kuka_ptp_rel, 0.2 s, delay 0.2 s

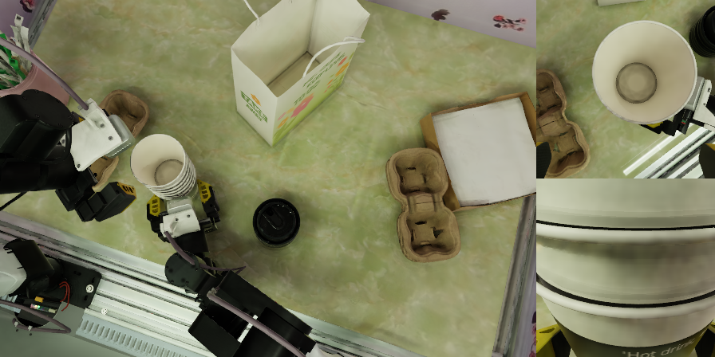R joints 74 126 41 76 39 4, 231 106 56, 82 56 -12, 56 -83 1, 72. L joints -34 65 79 -75 2 4, 207 162 256, 38 -29 -88, -60 -80 0, 92. Camera 116 -116 888, 22 8 -97, 31 -95 -1

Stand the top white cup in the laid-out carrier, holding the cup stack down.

R: GRIP(70.9)
L: PTP_REL {A1 -1.44, A2 -0.44, A3 -1.42, A4 1.00, A5 -0.74, A6 -0.73}
L: GRIP(92.6)
